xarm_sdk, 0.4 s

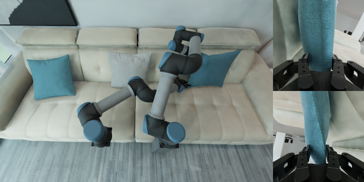R 663 -553 758, -1 -94 -35, 99 5 -16, 32. L 567 -558 452, 4 -100 -5, -94 -5 34, 40. Camera -158 -14 1501, 51 1 -86, 2 -100 0
right.set_servo_cartesian([662.6, -552.6, 758.4, -154.9, 67.3, 116.3])
right.set_gripper_position(322)
left.set_servo_cartesian([566.9, -558.1, 452.1, 98.8, -70.1, -6.1])
left.set_gripper_position(400)

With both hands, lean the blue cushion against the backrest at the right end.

right.set_servo_cartesian([663.4, -551.8, 758.5, -154.8, 67.3, 116.4])
right.set_gripper_position(849)
left.set_servo_cartesian([566.1, -557.6, 450.5, 99.2, -70.0, -6.4])
left.set_gripper_position(850)
